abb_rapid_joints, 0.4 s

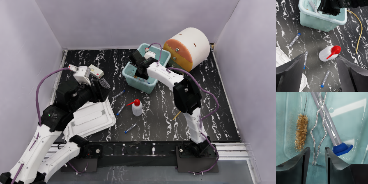R joints 39 125 106 -43 25 53, 438 -18 102, 61 -6 -79, -30 -94 -16, 27. L joints -27 41 55 -35 5 -22, 217 164 299, 80 -49 -34, -36 -85 38, 54. Camera -179 -1 949, 50 1 -86, 0 -100 -1
T_ROB_R: MoveAbsJ [38.8,125.0,106.2,-42.7,24.8,53.1], vmax, fine, tool0;
T_ROB_R: g_MoveTo 26.5;
T_ROB_L: MoveAbsJ [-26.5,41.3,55.2,-34.9,4.5,-22.2], vmax, fine, tool0;
T_ROB_L: g_MoveTo 53.9;

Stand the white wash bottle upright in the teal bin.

T_ROB_R: MoveAbsJ [39.3,120.4,109.8,-51.1,24.7,53.2], vmax, fine, tool0;
T_ROB_R: g_MoveTo 26.8;
T_ROB_L: MoveAbsJ [-32.4,41.9,44.1,-20.4,7.6,-12.7], vmax, fine, tool0;
T_ROB_L: g_MoveTo 54.1;
